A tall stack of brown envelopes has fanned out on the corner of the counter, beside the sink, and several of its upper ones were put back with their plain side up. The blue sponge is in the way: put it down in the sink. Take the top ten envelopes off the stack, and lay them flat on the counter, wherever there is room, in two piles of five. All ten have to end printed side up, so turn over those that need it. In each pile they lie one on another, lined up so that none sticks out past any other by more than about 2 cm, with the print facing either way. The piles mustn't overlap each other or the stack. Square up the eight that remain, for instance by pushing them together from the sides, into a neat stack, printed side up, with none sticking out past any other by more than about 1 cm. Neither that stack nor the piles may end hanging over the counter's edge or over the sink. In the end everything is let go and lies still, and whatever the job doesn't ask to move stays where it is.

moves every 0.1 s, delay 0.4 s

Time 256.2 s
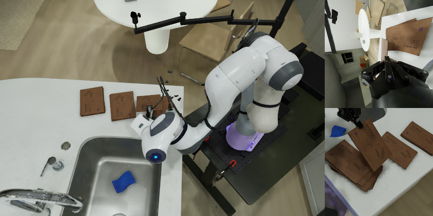C557 R485726396489552585506586449002e587632383

R445502517503496500498
R454502514503497500498
R453503515503497500498
R450504515502497500498
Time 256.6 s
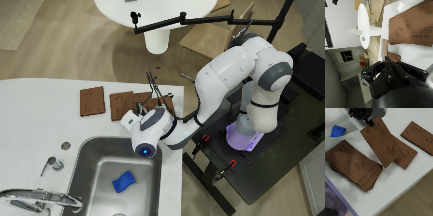C557 R473726400486552584507585449002e580634384

R452503515502497500498
R454504515502498499498
R458506514503498499498
R467513509503498500498
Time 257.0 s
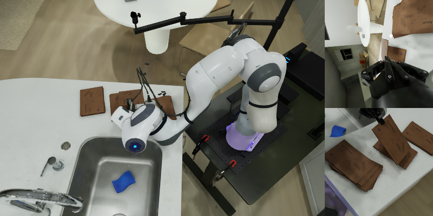C557 R463726405484552584508586449002e574637385

R475520505503499500498
R483526503503499500498
R487528502503499500498
R488528502503499501498
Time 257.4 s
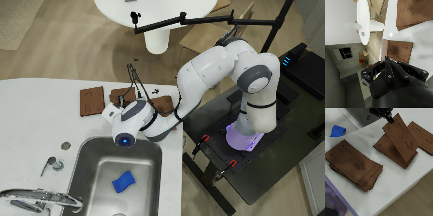C557 R453726408483552583509585448002e568640386

R489528501504500502498
R492531498504500503498
R494534494504500503498
R494526494503499502498
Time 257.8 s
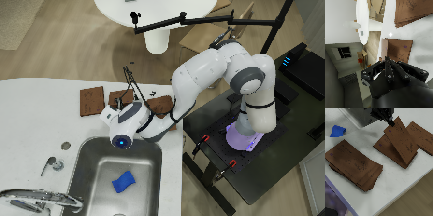C557 R450733409483553583511585448002e564643387

R496527494503499502498
R498529494
R500532494
R500533494
